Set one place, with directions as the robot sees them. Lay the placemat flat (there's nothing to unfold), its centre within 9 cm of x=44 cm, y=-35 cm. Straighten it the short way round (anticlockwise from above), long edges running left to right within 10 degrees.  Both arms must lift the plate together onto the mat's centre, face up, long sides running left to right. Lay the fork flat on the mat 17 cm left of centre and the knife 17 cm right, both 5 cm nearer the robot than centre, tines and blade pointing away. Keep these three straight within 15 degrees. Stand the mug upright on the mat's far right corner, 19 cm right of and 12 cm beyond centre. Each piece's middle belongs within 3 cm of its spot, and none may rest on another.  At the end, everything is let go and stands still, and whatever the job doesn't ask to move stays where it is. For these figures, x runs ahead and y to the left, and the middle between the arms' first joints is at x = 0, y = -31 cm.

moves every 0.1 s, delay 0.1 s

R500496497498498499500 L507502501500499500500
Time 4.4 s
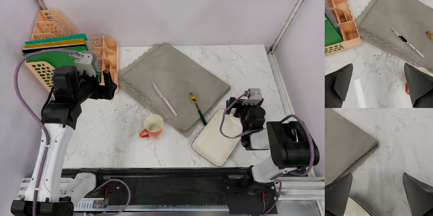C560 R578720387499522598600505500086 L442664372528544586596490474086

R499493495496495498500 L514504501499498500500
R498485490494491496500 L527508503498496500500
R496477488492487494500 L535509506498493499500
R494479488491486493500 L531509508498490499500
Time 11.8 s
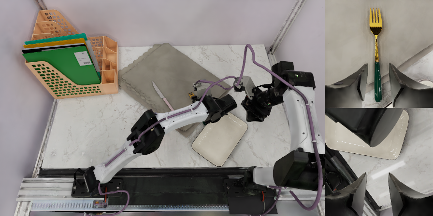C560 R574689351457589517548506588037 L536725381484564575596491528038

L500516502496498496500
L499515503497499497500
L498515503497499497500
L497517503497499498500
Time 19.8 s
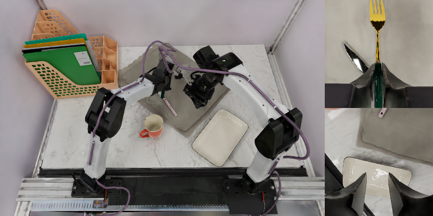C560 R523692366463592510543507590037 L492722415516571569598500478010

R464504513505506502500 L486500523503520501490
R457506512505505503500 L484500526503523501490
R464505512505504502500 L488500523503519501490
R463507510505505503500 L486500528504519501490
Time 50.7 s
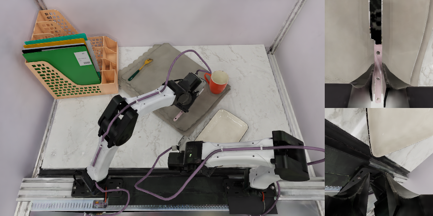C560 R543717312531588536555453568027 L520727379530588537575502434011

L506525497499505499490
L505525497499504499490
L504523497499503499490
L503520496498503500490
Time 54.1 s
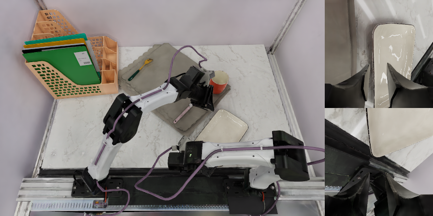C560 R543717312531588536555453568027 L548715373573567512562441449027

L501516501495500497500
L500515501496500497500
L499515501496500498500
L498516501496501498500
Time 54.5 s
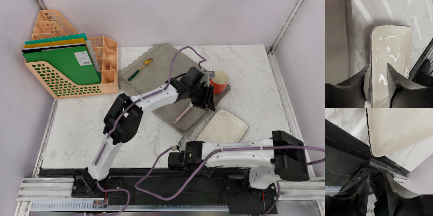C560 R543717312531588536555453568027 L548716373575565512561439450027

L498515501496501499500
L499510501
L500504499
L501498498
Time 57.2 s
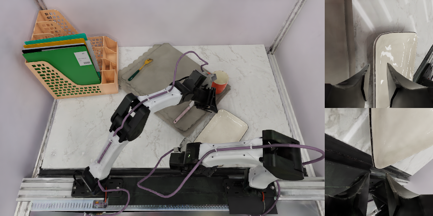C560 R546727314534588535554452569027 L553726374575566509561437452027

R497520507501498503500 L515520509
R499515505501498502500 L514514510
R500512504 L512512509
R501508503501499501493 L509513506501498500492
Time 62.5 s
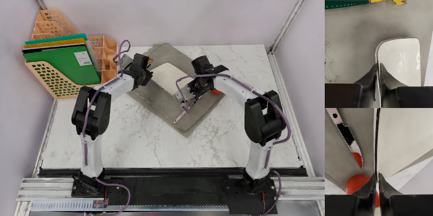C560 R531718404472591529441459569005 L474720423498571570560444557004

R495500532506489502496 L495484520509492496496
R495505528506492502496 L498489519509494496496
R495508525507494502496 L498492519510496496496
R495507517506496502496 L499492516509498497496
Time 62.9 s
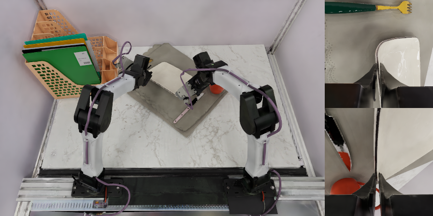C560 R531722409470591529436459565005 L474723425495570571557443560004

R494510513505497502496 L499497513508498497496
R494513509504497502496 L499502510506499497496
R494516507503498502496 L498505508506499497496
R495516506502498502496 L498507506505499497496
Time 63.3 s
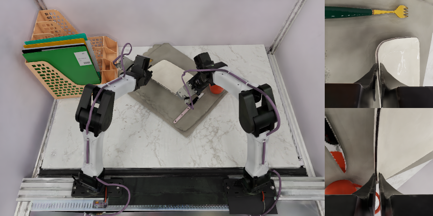C560 R532724411470590531436456563005 L474724427495567574556441558004

R495516505 L498509504503499498496
R495514505 L498510503
R495513504 L497512502
R495512504 L497513500
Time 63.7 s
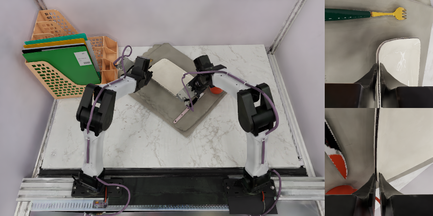C560 R532728412470590531435457563005 L474725428495565576555439556004

R495511504 L497514499
R495509504 L497513498
R495507503 L497512497
R495506503 L497511496
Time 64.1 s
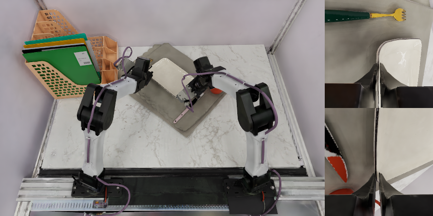C560 R532729412470590532435456562005 L474726429495564577555438556004

R495505502 L496511496
R495505502 L496511496
R495505502 L496511496
R495504502 L496510496
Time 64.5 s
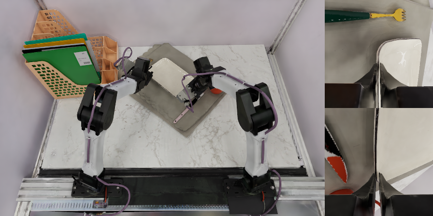C560 R532730412470590532435456562005 L474726429495563577555437555004

R495504502 L496509496
R496503502 L496508496
R496503501 L496508496
R496503501 L497508496
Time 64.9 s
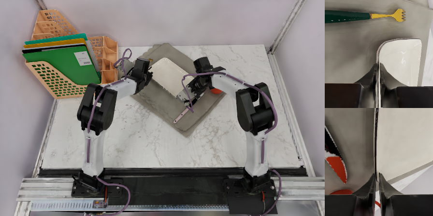C560 R532730412470590532435456562005 L474726429496563578554436555004

R496503501 L497508496
R496503501 L497507496
R496503501 L497507496
R496503501 L497507496
R496503501 L497507496
R496503501 L497507496
R496503501 L497506496
R496503501 L498506496
R496503501 L498506496
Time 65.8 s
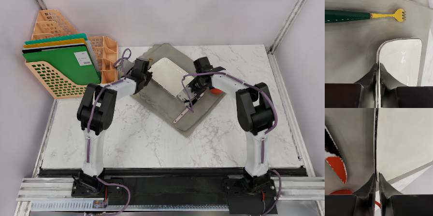C560 R532730412470590532435456562005 L474726429496563577553436555004

R496503501 L499505496
R496503501 L499505497
R496503501 L499505497
R496503501 L499505497
R496503501 L499504497
R496503501 L498501498499500501497
R496503501 L498498498500500500497
R496503501499500502520 L498498498500500500521
R496503501499500502520 L498498498500500500521
R496503501499500502517 L499498498500500501518
R498498500 L502490503503501501500
R499492501 L502490503503501501500
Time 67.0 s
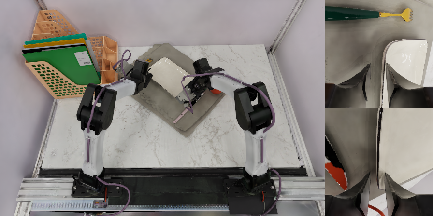C560 R531733412468590530435456562024 L473729428496565576552437558024

R500492501 L502490503503501501500
R500492501 L502490503503501501500
R502488499 L502487499503501501500
R503484498 L502484495503501501500
R506475495501500500509 L502477485502501501510
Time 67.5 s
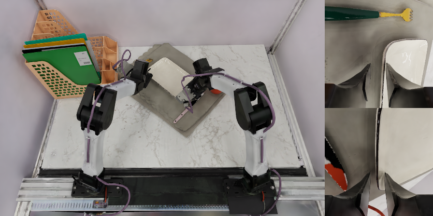C560 R531733412468590530435456562024 L473729428496565576552437557024

R510466492501500500509 L503468477502501501510
R512457489502501501510 L504463476502502502509
R511453488502502501500 L506457480504503502500
R512458488501507503500 L509460487504508505500
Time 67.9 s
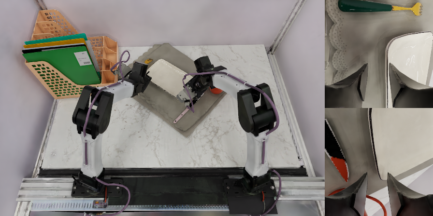C560 R532724411467589532436454562035 L471728418494571570556444561035

R511467487499512504500 L511461494505512507500
R510476487498518506500 L512463499506517509500
R511480488498523507500 L514465502505520510500
R512483487499526508500 L518463504505522510500
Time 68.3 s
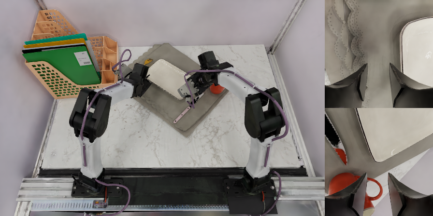C560 R534716409466587536448451569036 L469730411492576564570458558035

R513482490500529508500 L520460506506524510500
R512482492501530508500 L522458509507525510500
R509481495502530509500 L522461509506526510500
R507483495503530509500 L520463509506526509500
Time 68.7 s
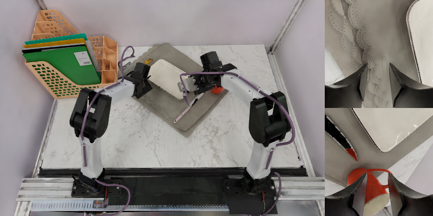C560 R537713406470586542472450582036 L470730407494581558586475544035

R507485494503530509500 L519464509506526508500
R508485495504530509500 L518468508505526508500
R508484495504530509500 L518470507504527508500
R508484496504530509500 L520469508505527508500
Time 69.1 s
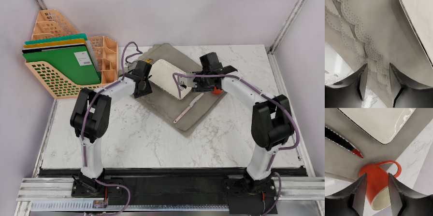C560 R539711404475584549499449586036 L470729403497585553597490523035

R508485496504530509500 L520472508504527508500
R508487495504531509500 L519475508504528507500
R508489494504531509500 L519476508504528507500
R508489494505531508507 L518478508503528506505
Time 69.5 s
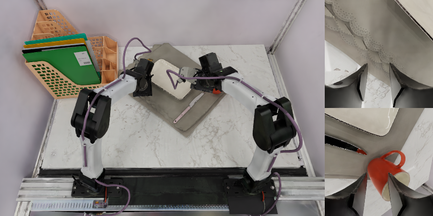C560 R540709402482582554526451583036 L470727400499588548600502498035

R509488495505531508507 L518479508503529506505
R509488495505531509508 L519479509503529505506
R510488495505531509500 L518480509503529504500
R510488494505531509500 L518480509503529504500
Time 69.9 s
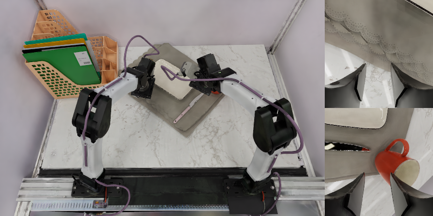C560 R542709400490581558551454573045 L470726396501591541595512472042

R510489493505531508500 L519481509503529504500
R510490492504531508500 L519481509503529504505
R511492492504531507500 L520481509503529504505
R512492492504531507500 L520481509503530503500
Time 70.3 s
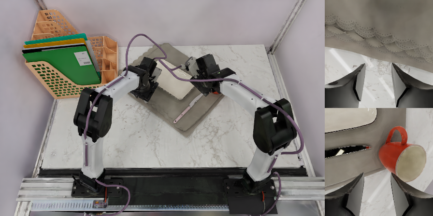C560 R544709399499580560573460555045 L469726393502594533583517447046

R511492492504531507500 L520481509503530502500
R511492492504531507500 L520482509502530500500
R510492493504531507500 L521482509502530499500
R510492494504531507500 L521482509502531499500
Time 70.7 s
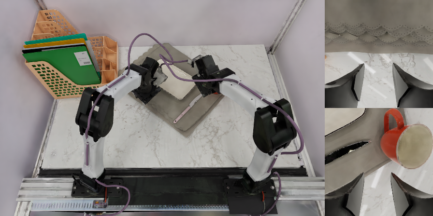C560 R546710396508580559588467533045 L469725390503597525564518425046

R510494494504531507500 L521483509502531499500
R511498494503531506500 L522483508502531499500
R512501493502531506500 L522484508502531499500
R512504493502531505500 L522484507501531498500
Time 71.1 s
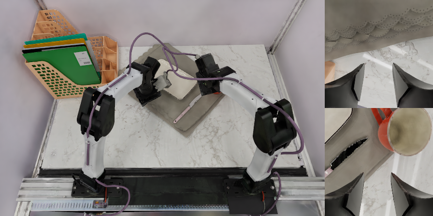C560 R547709394515581557597477508045 L469724388504598517540514409046

R513506493501532505500 L523485507501531497500
R515509493501532505500 L523485507501531496500
R516509494501532505500 L524485506501531495500
R517510494501532504500 L525486506501531495500
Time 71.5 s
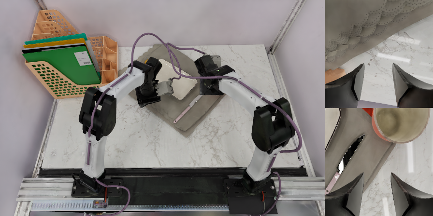C560 R548711391521583551597487482045 L469723386504600509513508401046

R517512494500532504500 L525486506501531494500
R517514494500532504500 L526486505500531494500
R518515494500531504500 L525487504500531493500
R517514494501529503500 L526487503500531493500
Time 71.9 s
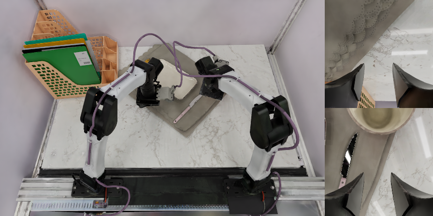C560 R549715389526586543589495456045 L471722384505600501484502401046

R516514493500527502500 L526488502500530492500
R514512494499520500500 L525488505501523491500
R514512493498515498500 L526489505501522491500
R513510493498511497500 L526489505501522490500
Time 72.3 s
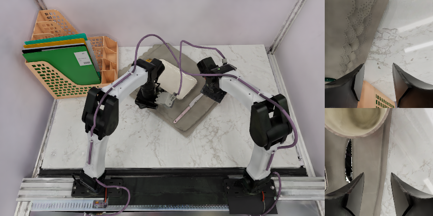C560 R551717389529588539578502438045 L472722382505600494461496408046

R513508494498509496500 L525489505502519491500
R512508493498506495500 L526489503501520490500
R512508493497504494500 L526489503501521490500
R512508493497502494500 L525489504501518490500
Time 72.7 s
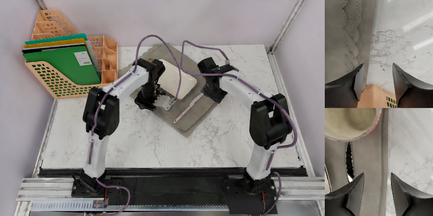C560 R551717389529588538574504433045 L474722381505599488444493417046

R513508493496502493500 L524490505502515491500
R513508493496501493500 L523490505502513491500
R512507494497501493500 L522490507503509492500
R510505496498501494500 L522490508504505492500
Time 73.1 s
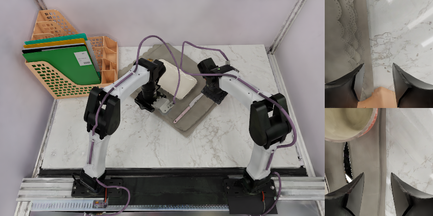C560 R552719388531588536574501433045 L474721379505599484434491426046

R507501498499500496500 L521490509504502492500
R504499500 L520490509505501492500
R502499501 L520490509505501492500
L518491508505500493500
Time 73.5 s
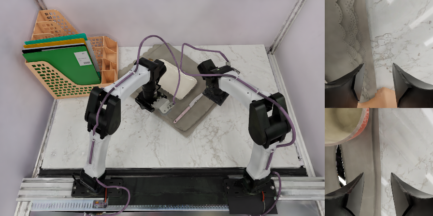C560 R554719387535587535573498432045 L476721380506599484432493427046

L514494507504500494500
L508496506503499496500
L503497505502499498500
L500497503
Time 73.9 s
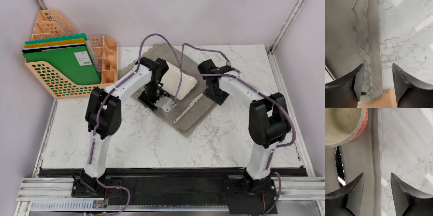C560 R554719387535587535573497432045 L480720381511599487431498428046

L499498502
L498499500
L498499500
hold
hold
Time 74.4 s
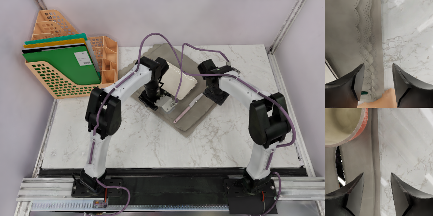C560 R554719387535587535573497432045 L480720382511599488431499428046

hold
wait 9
R500507502 L499508499
R501515504 L500516499
R503528506 L500530498
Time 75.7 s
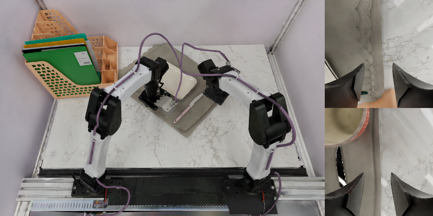C560 R554720388535587536574499432045 L480720382511599488431499428046

R505539506 L501542498
R505538505 L502540500
R503531506 L504533504
R500522507 L505529505
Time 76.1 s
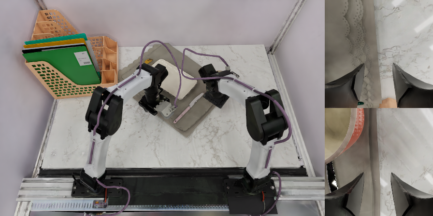C560 R556730389536587533573496432045 L479729380511599487432498427046

R499518506 L503529503
R499517503 L501529500
R499516500 L501527499
R499511499500500500495 L500523499498500501493
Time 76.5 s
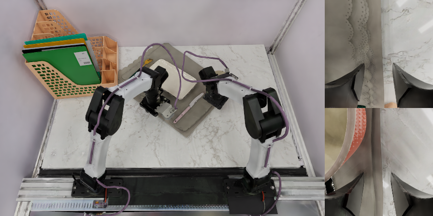C560 R556734391535587536573499432045 L480732381512599489432501427046

R500510497499500500495 L500520498498500501493
R501510496 L499518497498500501495
R502509494497500499500 L498517496
R502509494497500499500 L498517495497501502500
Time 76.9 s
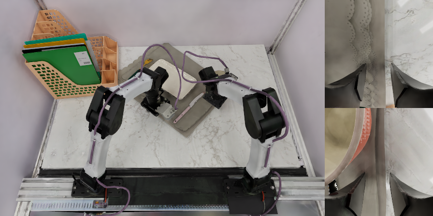C560 R556734392534586538573501432041 L481733382513599490432501427040

R502509493496500499500 L498516495497501502500
R502507493497500499494 L499512497498500502495
R502504494497500499494 L499506497498500501495
R502501493496500499490 L499502497498500501490
